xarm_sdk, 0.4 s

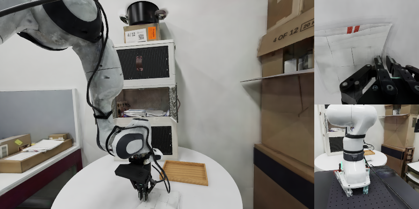R 493 -115 27, 0 1 -100, 8 100 1, 17. Camera 32 -378 463, 93 36 -7, 36 -93 -5
arm.set_servo_cartesian([493.4, -115.1, 27.3, 179.6, 0.2, 175.5])
arm.set_gripper_position(166)

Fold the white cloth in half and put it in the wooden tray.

arm.set_servo_cartesian([490.8, -114.3, 26.7, 179.9, -0.1, 175.5])
arm.set_gripper_position(3)
